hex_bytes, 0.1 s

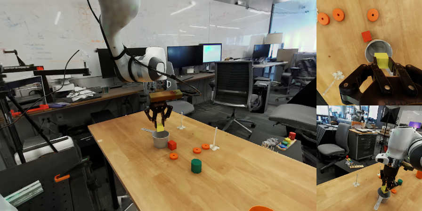R -12 317 682, 0 100 0, -95 0 -30, 34. Camera 425, -2 31 95, 100 5 0

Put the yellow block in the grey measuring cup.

8047F9814800800800FFE
